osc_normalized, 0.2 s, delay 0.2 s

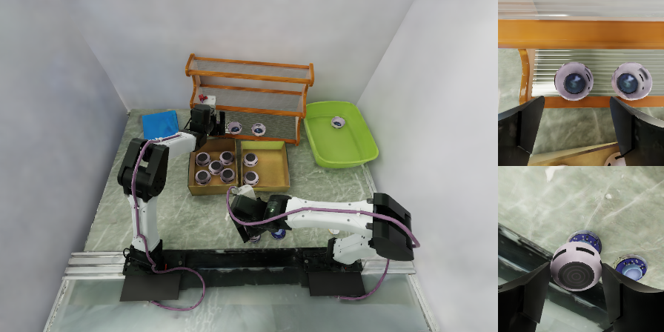R 99 -25 76, 28 27 -92, 53 -84 -8, 64. L 555 138 97, 88 -13 -45, -13 -99 3, 87. Camera -129 6 854, 53 -3 -85, -2 -100 2

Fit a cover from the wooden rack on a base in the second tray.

[0.000, -0.007, -0.007, 0.000, 0.000, 0.000, -0.14, 0.000, 0.000, -0.002, 0.003, -0.002, -0.004, -0.99]
